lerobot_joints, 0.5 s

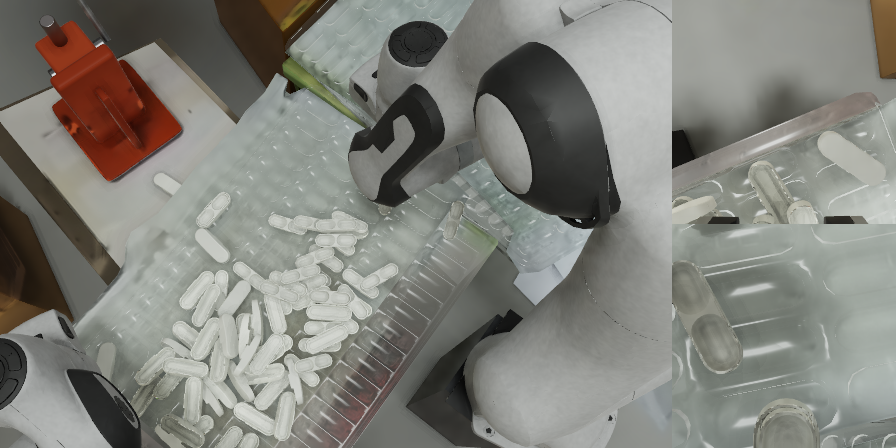R joints -26 12 -3 -157 -5 169 -58, 340 -394 135, -1 -2 -100, 98 -19 -1, 23. L joints -1 5 -6 -150 1 155 -31, 428 156 199, -1 0 -100, 93 -37 -1, 33. Camera 154 11 1088, 19 -24 -95, -79 -61 0
{"right_j1.pos": -25.9, "right_j2.pos": 11.9, "right_j3.pos": -2.7, "right_j4.pos": -157.3, "right_j5.pos": -4.9, "right_j6.pos": 169.3, "right_j7.pos": -58.2, "right_grip.pos": 29, "left_j1.pos": -1.2, "left_j2.pos": 4.7, "left_j3.pos": -5.8, "left_j4.pos": -150.5, "left_j5.pos": 0.8, "left_j6.pos": 154.8, "left_j7.pos": -30.8, "left_grip.pos": 43}

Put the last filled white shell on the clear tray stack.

{"right_j1.pos": -46.3, "right_j2.pos": 25.3, "right_j3.pos": -1.6, "right_j4.pos": -148.9, "right_j5.pos": -3.6, "right_j6.pos": 175.0, "right_j7.pos": -82.4, "right_grip.pos": 16, "left_j1.pos": -1.2, "left_j2.pos": 4.7, "left_j3.pos": -5.8, "left_j4.pos": -150.5, "left_j5.pos": 0.8, "left_j6.pos": 154.8, "left_j7.pos": -30.8, "left_grip.pos": 42}
